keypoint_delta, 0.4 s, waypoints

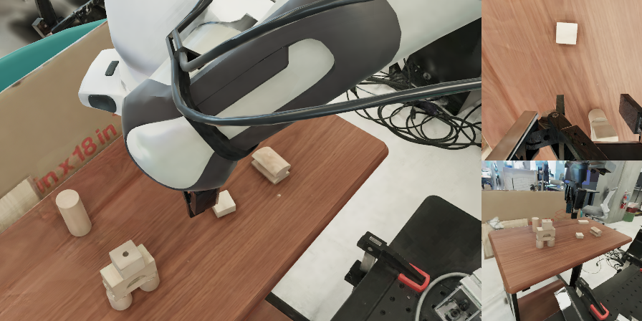R -71 631 438, 1 100 2, 51 1 -86, 60. Camera 749, 0 79 61, 100 0 0

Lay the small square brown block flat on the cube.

R546582555506501494490499496
